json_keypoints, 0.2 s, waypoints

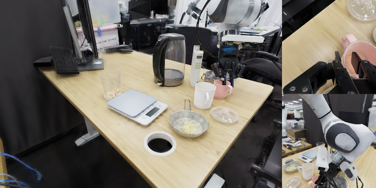R 397 -123 55, -36 45 -82, 71 70 7, 26. Camera 202 527 344, 66 -57 -49, -67 -74 -3
{"arm": {"points": [440.9, -176.6, 153.5, 381.1, -138.9, 53.8, 413.8, -106.6, 57.1]}}

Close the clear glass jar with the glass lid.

{"arm": {"points": [441.4, -176.3, 164.1, 378.9, -141.4, 64.4, 415.6, -104.4, 68.0]}}
